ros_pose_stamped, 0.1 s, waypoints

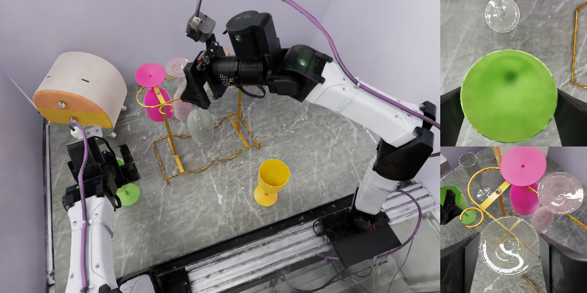R 349 68 376, 62 69 -37, 74 -67 -2, 69. L 309 325 145, 68 5 -73, 7 -100 0, 91. Camera -85 147 833, 49 -16 -86, -32 -95 0
right_pose: {position: {x: 0.3493, y: 0.0684, z: 0.3761}, orientation: {x: -0.760, y: -0.330, z: -0.508, w: 0.235}}
right_gripper: {position: 0.0688}
left_pose: {position: {x: 0.3089, y: 0.3252, z: 0.1446}, orientation: {x: -0.930, y: -0.033, z: -0.367, w: 0.013}}
left_gripper: {position: 0.0913}

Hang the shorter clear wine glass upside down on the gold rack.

right_pose: {position: {x: 0.3512, y: 0.0680, z: 0.3575}, orientation: {x: -0.767, y: -0.330, z: -0.501, w: 0.227}}
right_gripper: {position: 0.0281}
left_pose: {position: {x: 0.3105, y: 0.3243, z: 0.1478}, orientation: {x: -0.927, y: -0.033, z: -0.373, w: 0.011}}
left_gripper: {position: 0.0916}
